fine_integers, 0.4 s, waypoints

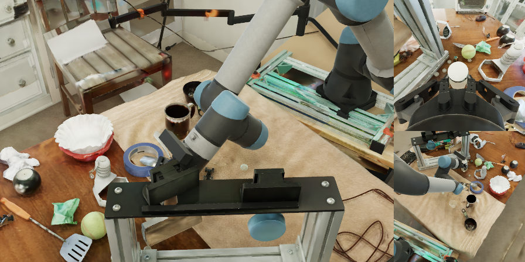R 771 106 73, 71 -3 -71, -4 -100 0, 38. Camera 1086 731 910, -42 -62 -67, -83 56 0
77128,10563,7330,28873,-619,11952,3830

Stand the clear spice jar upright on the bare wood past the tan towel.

77128,10563,6730,28904,-579,11908,6419
